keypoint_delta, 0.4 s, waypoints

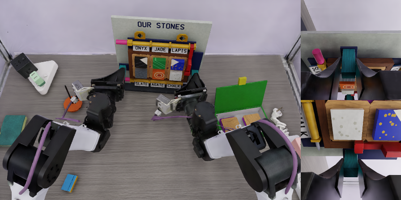R 147 726 549, -22 0 98, 0 -100 0, 22. L -96 723 569, 2 0 100, 2 -100 0, 22. Camera 861, 0 84 54, 100 -1 0

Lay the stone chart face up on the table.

R499503491504479501503523501 L499507493500521500502477500
